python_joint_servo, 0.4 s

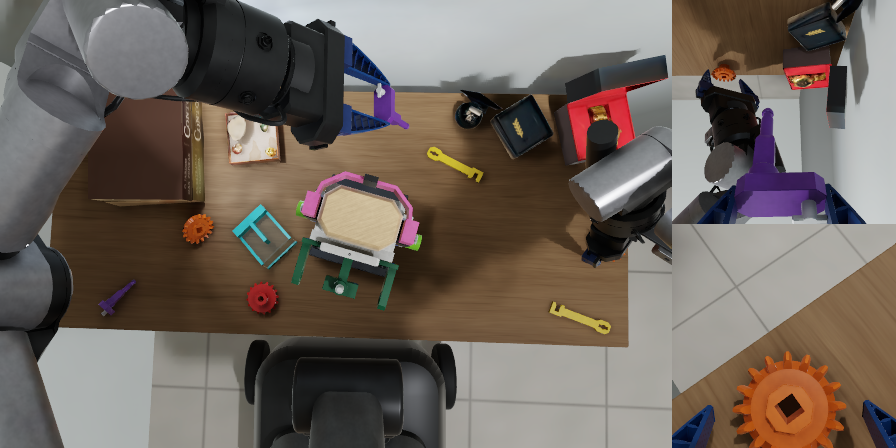R joints -63 -60 87 -68 -75 79 66, 318 -443 38, -28 -41 -87, -82 57 0, 78. L joints -77 45 -43 -74 109 73 -41, 461 -25 348, -1 -71 -71, 100 0 0, 41. Camera 292 5 858, 6 4 -100, 1 -100 -4
right.servo_j([-1.108, -1.048, 1.520, -1.185, -1.309, 1.383, 1.157])
right.gripper.move(0.078)
left.servo_j([-1.352, 0.779, -0.758, -1.296, 1.897, 1.282, -0.719])
left.gripper.move(0.041)

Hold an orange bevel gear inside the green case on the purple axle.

right.servo_j([-1.092, -1.038, 1.524, -1.163, -1.305, 1.364, 1.149])
right.gripper.move(0.079)
left.gripper.move(0.028)
